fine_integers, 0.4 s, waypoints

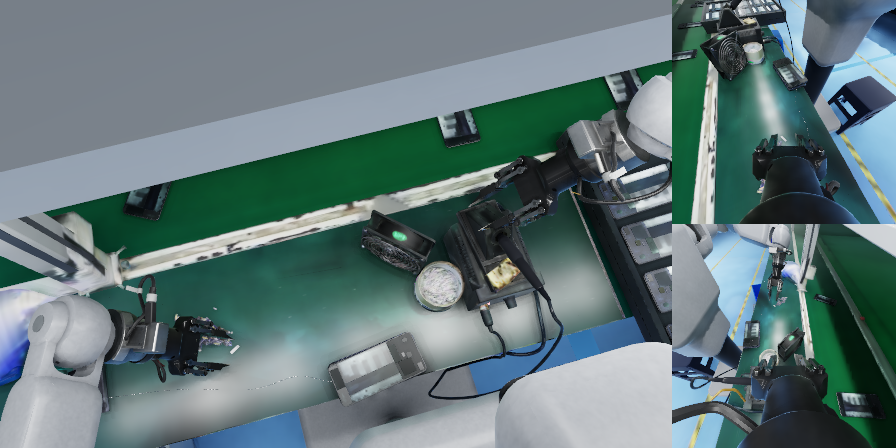R 345 -150 222, -1 62 -78, 100 5 2, 40. L 266 297 44, -16 -53 -83, -95 31 -1, 42. Camera 135 136 1042, 29 -8 -95, -26 -97 0
34516,-14995,22165,-17870,-18840,-6402,4010,26551,29726,4381,15429,-21353,4758,4162

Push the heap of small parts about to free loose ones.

36060,-26779,24165,-19100,-15181,-9235,4015,30005,34192,3181,14630,-22784,3694,4031
